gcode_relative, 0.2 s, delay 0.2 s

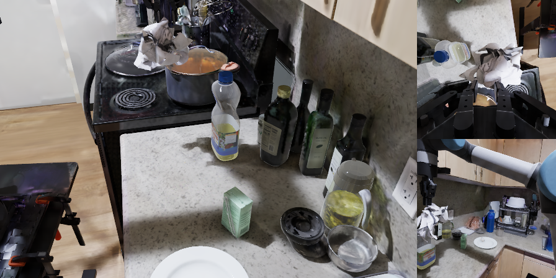R 550 248 423, 5 0 -100, -99 9 -5, 28. Camera 578 -691 719, 7 80 -60, 100 -9 0

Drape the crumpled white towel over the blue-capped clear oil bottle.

G91 G1 X16.9 Y-5.9 Z4.3 A3.5 B-2.4 C-12.5 S0.4
